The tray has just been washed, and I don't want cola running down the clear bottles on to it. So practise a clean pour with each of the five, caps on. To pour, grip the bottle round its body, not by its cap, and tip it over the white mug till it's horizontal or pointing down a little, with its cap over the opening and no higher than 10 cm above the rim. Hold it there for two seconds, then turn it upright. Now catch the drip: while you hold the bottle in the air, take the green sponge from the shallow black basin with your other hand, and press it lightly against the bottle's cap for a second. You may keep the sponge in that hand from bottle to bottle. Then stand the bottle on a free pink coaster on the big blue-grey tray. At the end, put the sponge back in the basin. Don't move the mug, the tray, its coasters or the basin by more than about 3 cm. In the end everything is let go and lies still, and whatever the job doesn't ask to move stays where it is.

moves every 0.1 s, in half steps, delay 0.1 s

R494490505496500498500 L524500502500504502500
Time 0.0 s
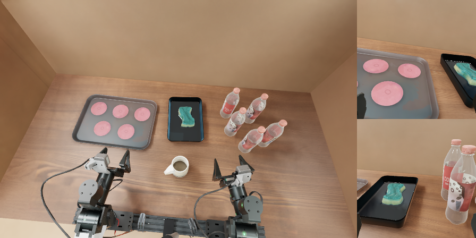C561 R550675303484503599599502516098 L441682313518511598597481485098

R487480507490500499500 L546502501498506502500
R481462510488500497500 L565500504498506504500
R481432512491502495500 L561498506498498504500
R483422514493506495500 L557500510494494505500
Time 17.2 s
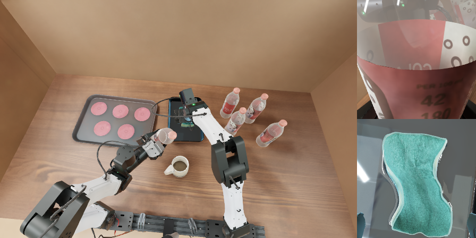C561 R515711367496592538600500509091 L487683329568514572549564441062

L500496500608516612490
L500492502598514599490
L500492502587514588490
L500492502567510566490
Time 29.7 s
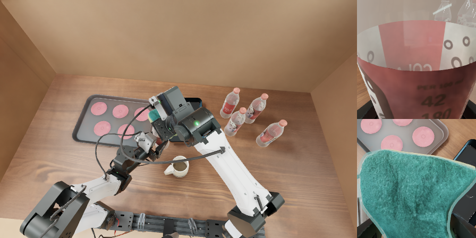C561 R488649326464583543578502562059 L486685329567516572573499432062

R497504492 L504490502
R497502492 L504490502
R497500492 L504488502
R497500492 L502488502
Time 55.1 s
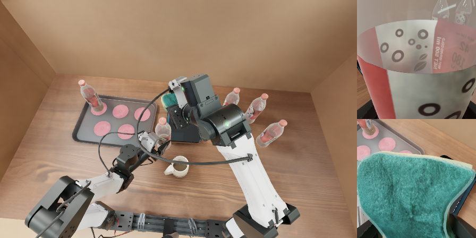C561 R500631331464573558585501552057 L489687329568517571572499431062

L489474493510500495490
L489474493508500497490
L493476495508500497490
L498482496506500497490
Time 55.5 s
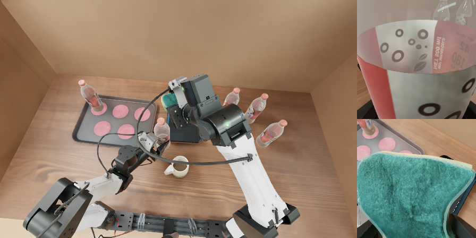C561 R500631331464573558585501552057 L488683329568514572573500431062

hold
hold
hold
hold
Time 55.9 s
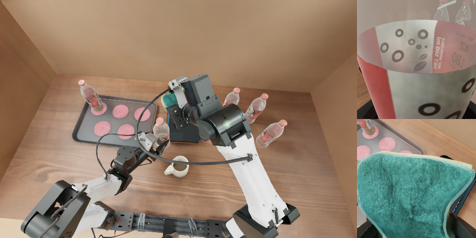C561 R500631331464573558585501552057 L487683329568514572573500431062

hold
L500498500518504518490
L500498500536506537490
L500498500563510566490
L502498500583514586490
L502498500597516603490
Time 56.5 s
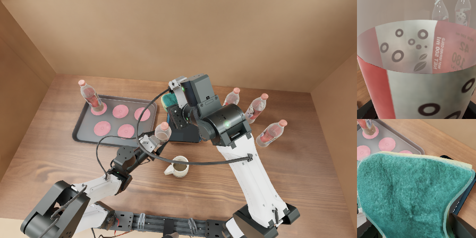C561 R500631331464573558585501552057 L487683329568513572566532432062

L502500500604516610490
L502498500608518614490
L502502500606518614490
L502500500595516603490
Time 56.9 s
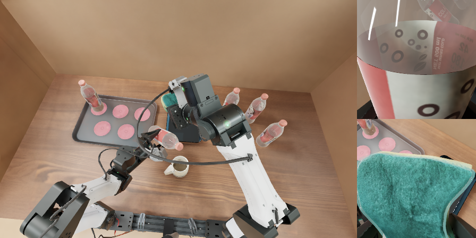C561 R500631331464573558585501552057 L487682329568512573527587460062

L502502500584514592490
L502502502565512570490
L504502502550510555490
L504504502530506535490
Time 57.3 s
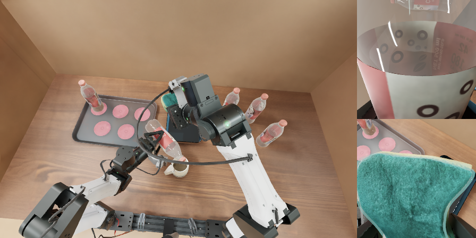C561 R500631331464573558585501552057 L487681329568512573489599494062

L504502502516504520490
L504502502507502509490
L504502502503502506490
L504502502
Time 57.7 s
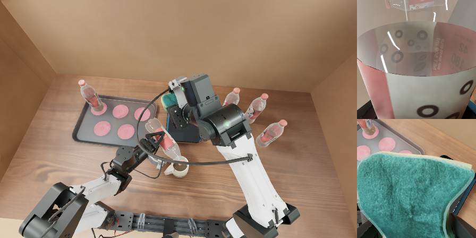C561 R500631331464573558585501552057 L487681329568512573481598501062

L504502500
L504500502
L504498502
L504496502
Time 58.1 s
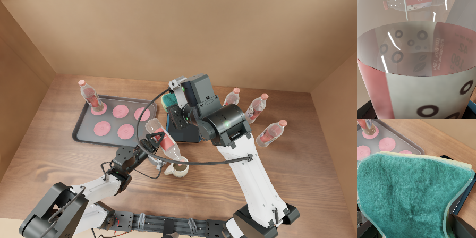C561 R500631331464573558585501552057 L487682329567514573480598501062

L504496502
L502496502
L502494504
L502494504
L502494504
L500496502
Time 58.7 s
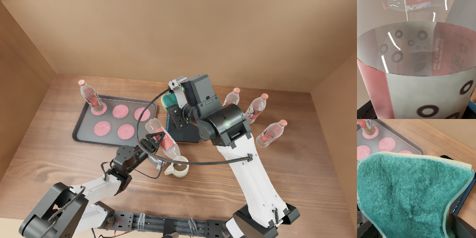C561 R500631331464573558585501552057 L487682329567513573480598501062

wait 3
R498504498
R494506499498498498490
R489512495496496498490
R483516494496496496490
R477520492494494497490
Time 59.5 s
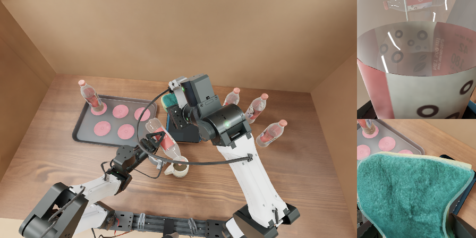C561 R500631331464574557585501552057 L487682329568513572480598501062

R473524491491492495490
R471528491491492495490 L500500500489498487490
R467526493493492495490 L500500500479496476490
R469524491494492497490 L500500500453492450490
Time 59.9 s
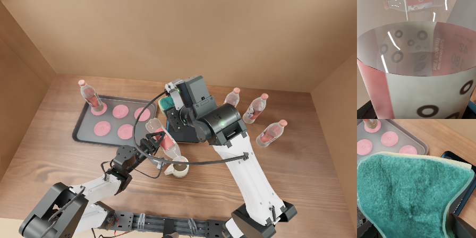C561 R497634329464576554584501555057 L487681329568513572483599498062

R471524491493492495490 L500504500430490429490
R471526491491492495490 L500506500410486409490
R469528491491492495490 L500506500399486396490
R469524493493492495490 L500506500392484388490
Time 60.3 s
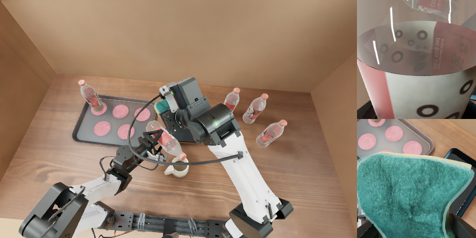C561 R494637328464578550582501557057 L487682329568512572521591464062

R469522491493492495490 L500506500388484385490
R469522491495492494490 L500510500392484390490
R469522491496492496490 L500510500397486396490
R473520493496494496490 L498510500417488416490
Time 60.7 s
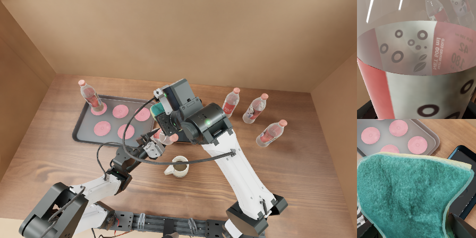C561 R491639326463580547580501560057 L487682329568512572563540434062

R477522494493494495490 L498512500433490434490
R481530496496496496490 L498512500456494458490
R484534498 L498514500472496477490
R487534495 L498514500485498489490
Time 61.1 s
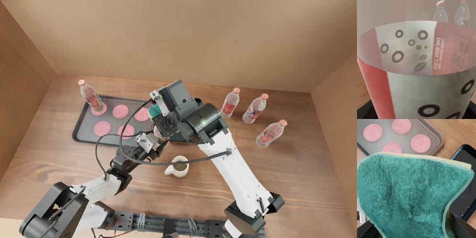C561 R488642327463581546579501561056 L487681329569512572572505431062

R495528488496498496490 L500514500489498495490
R499518486 L500512500494498499490
R498520484 L498510500
R500522484 L496508500
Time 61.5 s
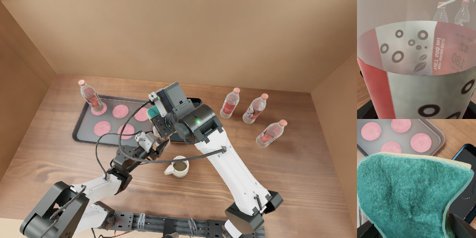C561 R488645327464581546579501561056 L488682329569513572572501431062

R498524484 L496506500
R498522484 L498504500
R498522484496498496490 L498504500
R498520484496496496490 L498504498
